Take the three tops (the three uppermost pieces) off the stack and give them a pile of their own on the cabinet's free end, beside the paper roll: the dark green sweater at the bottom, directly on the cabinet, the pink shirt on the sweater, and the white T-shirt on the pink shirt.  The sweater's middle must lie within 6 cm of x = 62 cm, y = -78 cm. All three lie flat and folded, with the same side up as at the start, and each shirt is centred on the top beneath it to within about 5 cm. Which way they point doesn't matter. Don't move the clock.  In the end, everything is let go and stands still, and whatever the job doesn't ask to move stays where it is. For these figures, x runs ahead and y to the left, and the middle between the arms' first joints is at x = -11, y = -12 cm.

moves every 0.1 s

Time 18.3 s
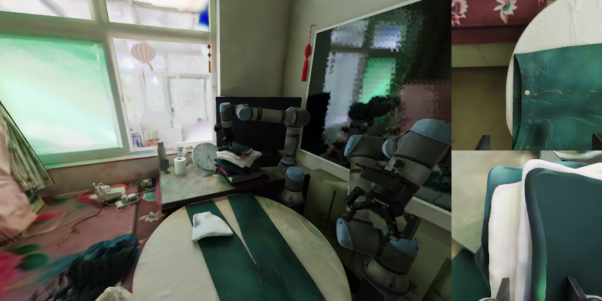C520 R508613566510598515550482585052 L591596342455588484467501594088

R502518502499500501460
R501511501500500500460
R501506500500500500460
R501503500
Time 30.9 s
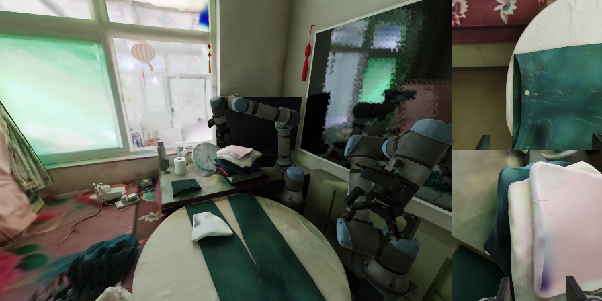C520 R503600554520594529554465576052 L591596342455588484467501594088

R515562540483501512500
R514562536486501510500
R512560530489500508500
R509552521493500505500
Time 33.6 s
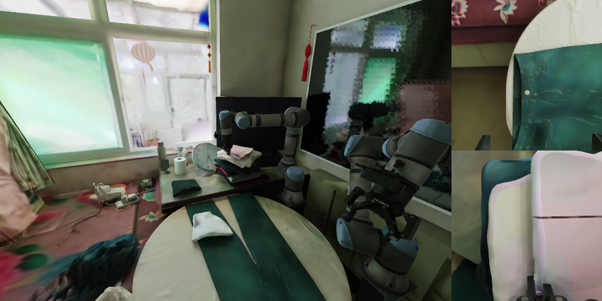C520 R507626565510598514557482580009 L591596342455588484467501594088

R503478504
R505458508504500497492
R507442511505500497492
R511427518508500495492
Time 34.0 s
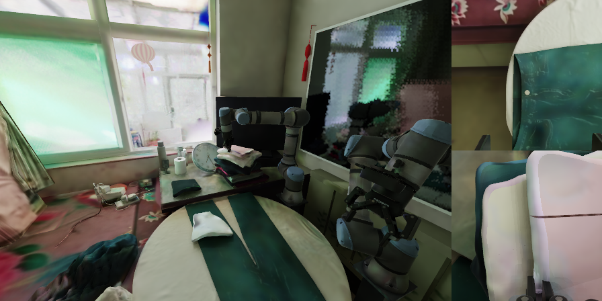C520 R508620567512598516557480580009 L591596342455588484467501594088

R516416524511500493492
R522412532514500491492
R526411538516500489492
R531413544518500488492
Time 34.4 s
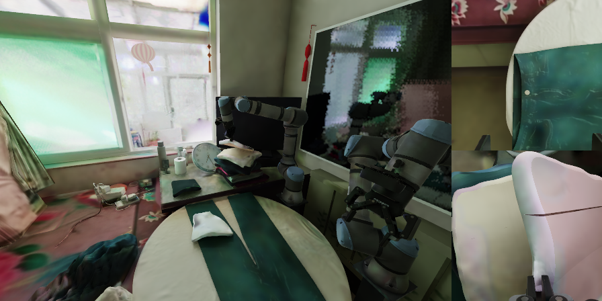C520 R514598574520594527555466577009 L591596342455588484467501594088

R534416548519500487492
R531419544517500488492
R526422538515500490492
R514431526512500493492
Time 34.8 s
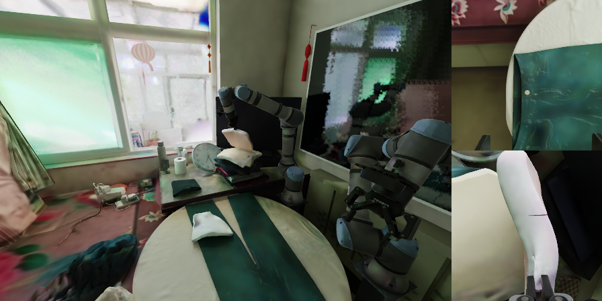C520 R521578584530587540550450571009 L591596342455588484467501594088

R503440516510500494492
R485452505508495496492
R471462496507490497492
R449473485508480498492
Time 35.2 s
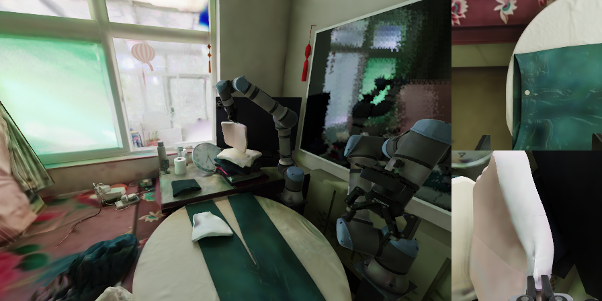C520 R519566587532582547546443568009 L591596342455588484467501594088

R432481477508471498492
R415489468509465499492
R403494462509461499492
R395498458509460499492
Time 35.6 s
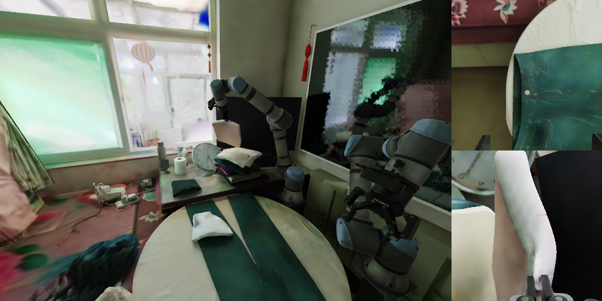C520 R501563581519578560525437574009 L591596342455588484467501594088

R391501456509460499492
R388506457509459499492
R387511459509459499492
R387520465506463499492
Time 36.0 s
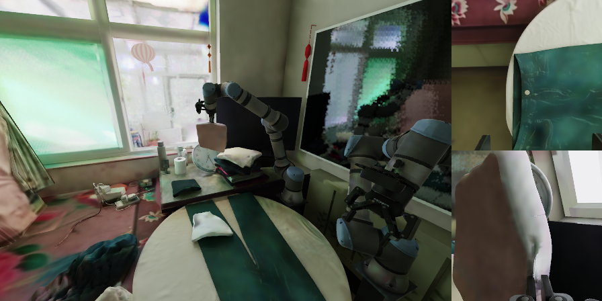C520 R474565571498573568499432573009 L591596342455588484467501594088

R388529470504467499492
R391540477502472499492
R394549483500476499492
R397557490498478500492
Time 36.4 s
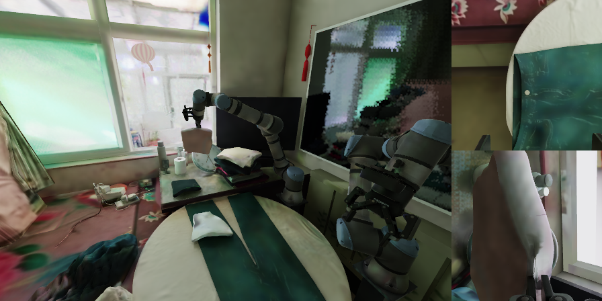C520 R447574565482572567480431569009 L591596342455588484467501594088

R400562496498480500492
R407568502497482500492
R413573507497484499492
R426577515497488499492
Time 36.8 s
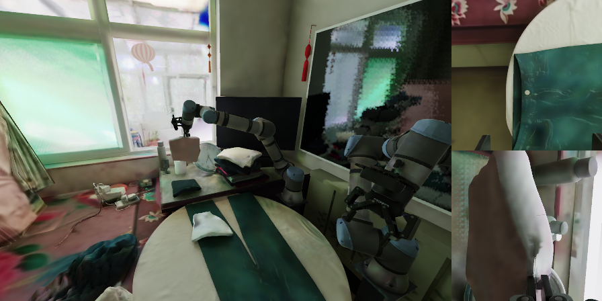C520 R425590565473574562469433567009 L591596342455588484467501594088

R437580521497492499492
R452577522497495499492
R464574522497498499492
R479563510496499499492
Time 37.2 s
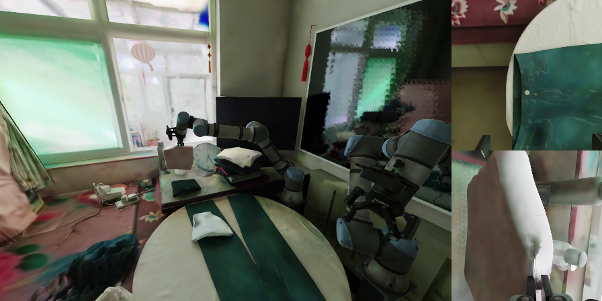C520 R412609570471576558465435567009 L591596342455588484467501594088

R491553498495500498492
R505543479493500497492
R515535464492500497492
R523529452491500496492
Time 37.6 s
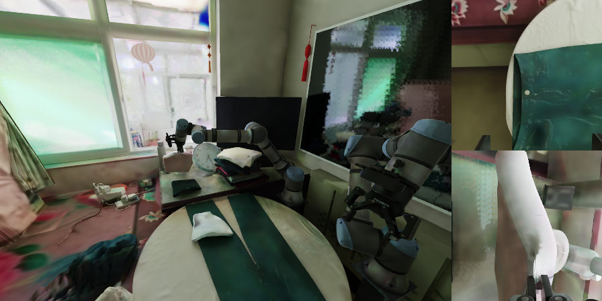C520 R412621567473579554463439570009 L591596342455588484467501594088

R528522443490500496492
R530522440490500496492
R532524439489500495492
R531528440490500495492
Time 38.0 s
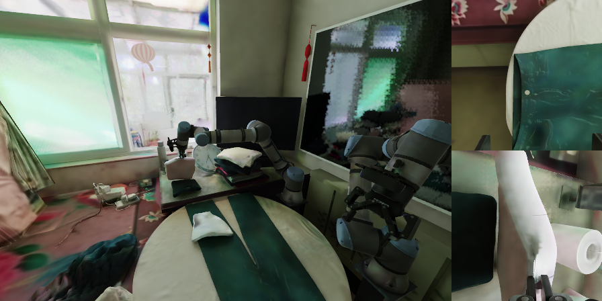C520 R419628554476585548461447575009 L591596342455588484467501594088

R531531441490500496492
R529536443490500496492
R528539445490500496492
R526544448489500495492
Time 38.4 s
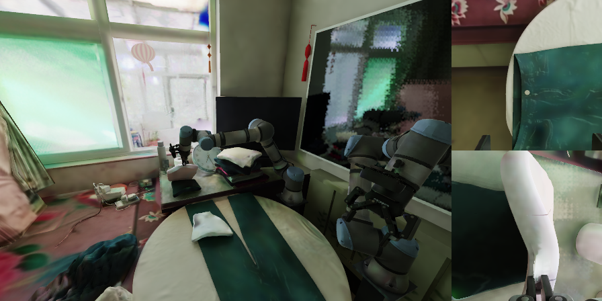C520 R426637540480589540459455579008 L591596342455588484467501594088

R525547451489500495492
R522552456489500495492
R520555459490500496492
R517554465491500497492
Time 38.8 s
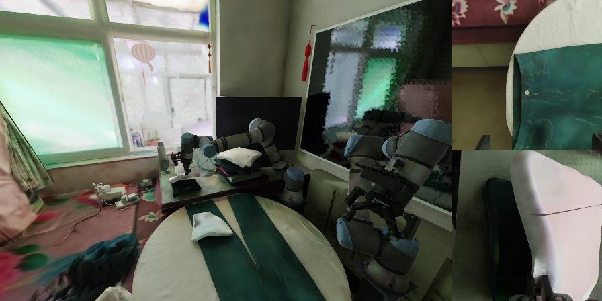C520 R432650530484593532457464583008 L591596342455588484467501594088

R514553470493500498492
R511551476495500498492
R509550480497500499492
R507546484
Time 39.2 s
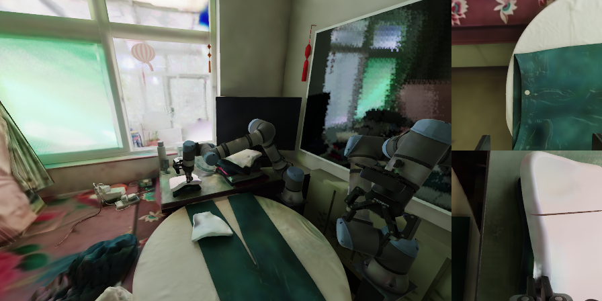C520 R435662524486595528456469584008 L591596342455588484467501594088

R505541487
R503529491500500500520
R501518494500500501520
R500510496500500501520
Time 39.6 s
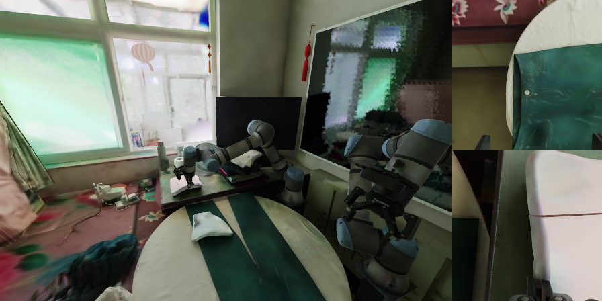C520 R436670522486595528456469584012 L591596342455588484467501594088

R499504497500500501520
R499502498500500500513
R499500498
R499500498
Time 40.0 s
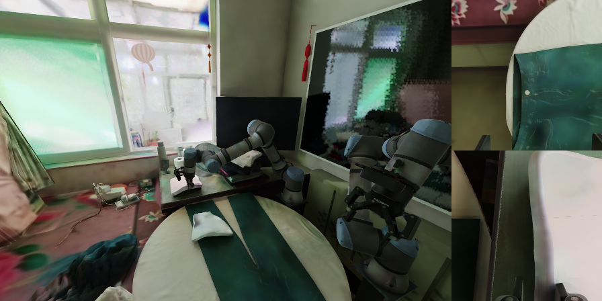C520 R436671521486595528456469584028 L591596342455588484467501594088

R499499498
R499498499
hold
hold
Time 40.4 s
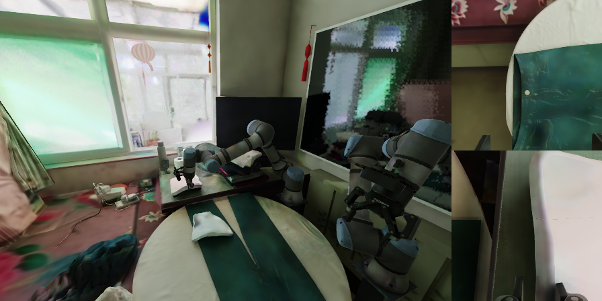C520 R436671521486595528456469584028 L591596342455588484467501594088

hold
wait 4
R502489497500500500524
R503478495500500500524
R507461487500500501524
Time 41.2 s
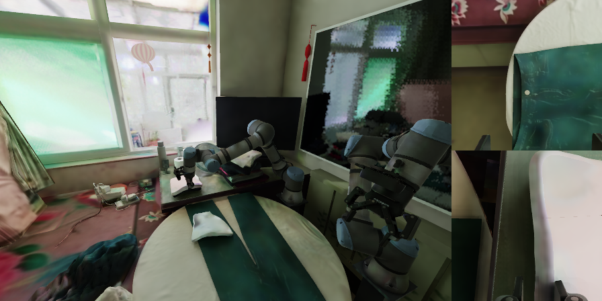C520 R436669520487595528456469584034 L591596342455588484467501594088

R509446480500500501524
R517449466500501501513
R524454455501503501500
R535469437502505501500
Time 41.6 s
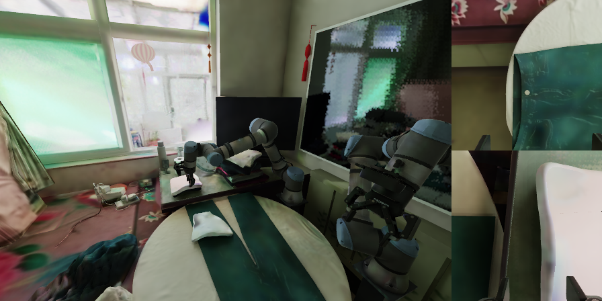C520 R440658513486595528457469585052 L591596342455588484467501594088

R543482424503506501500
R550492413503507501500
R555500407503507501500
R557502404503508502500
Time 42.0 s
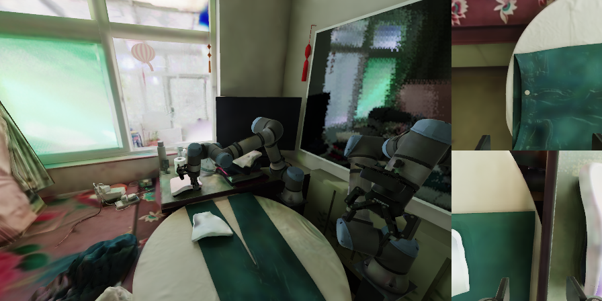C520 R451655493487594531462466586052 L591596342455588484467501594088

R558504402503508502500
R558504402504508502500
R559504401504508502500
R559504401504508501500
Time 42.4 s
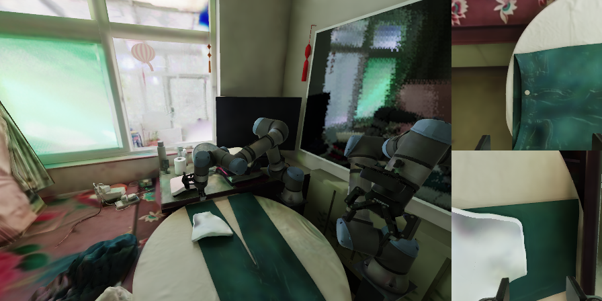C520 R464656470488593535469463588052 L591596342455588484467501594088

R558504400504508501500
R558506400504509501500
R558506400504509501500
R556505405503508502500
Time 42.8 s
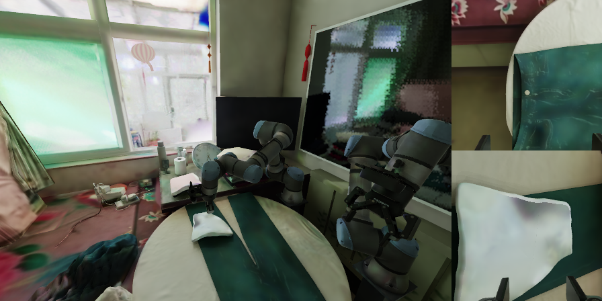C520 R478657446490592538475460588052 L591596342455588484467501594088

R553505409503508502500
R545504424503506501500
R538504436502505501500
R526503457502503501500
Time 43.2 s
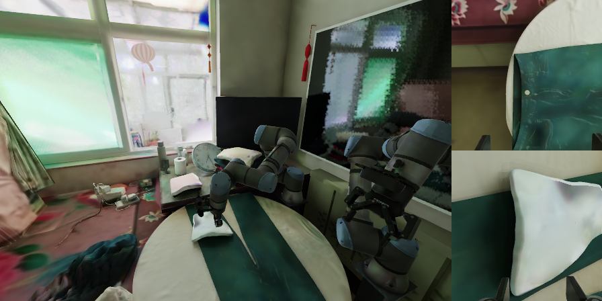C520 R489657426491591541480458589052 L591596342455588484467501594088

R516502473
R509502485
R504501492
R502501496
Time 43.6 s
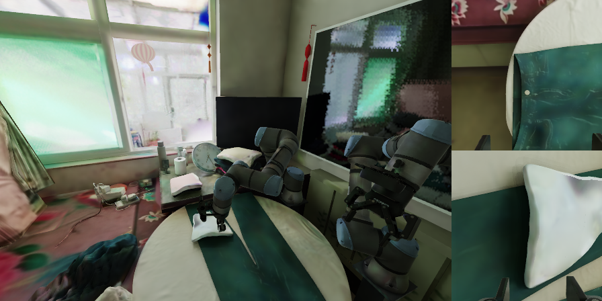C520 R492658421491590542482457589052 L591596342455588484467501594088

R501501498
hold
hold
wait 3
R496508505497500499500
